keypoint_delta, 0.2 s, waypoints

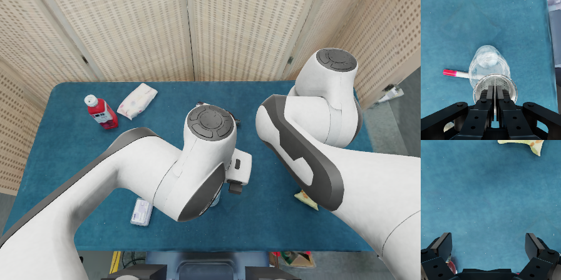R 218 640 284, 0 100 -1, -24 -1 -97, 80. L -9 622 133, -3 100 -7, -21 -7 -98, 2. Camera 870, 0 92 39, 100 0 0

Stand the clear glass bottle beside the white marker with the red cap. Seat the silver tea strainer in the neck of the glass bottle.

R500500500501500504499500496 L506513503506501506503500498
